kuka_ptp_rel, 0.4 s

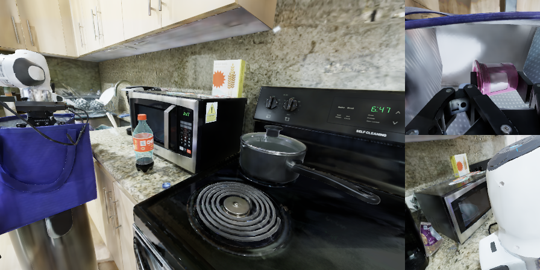R joints 18 13 34 -123 -11 129 -29, 341 419 71, -5 -7 -100, -100 2 5, 49. Camera 325 -461 329, 70 65 -29, 69 -72 5

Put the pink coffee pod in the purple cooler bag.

PTP_REL {A1 3.52, A2 8.41, A3 -2.54, A4 3.32, A5 -5.15, A6 -1.32, A7 3.60}
GRIP(9.4)
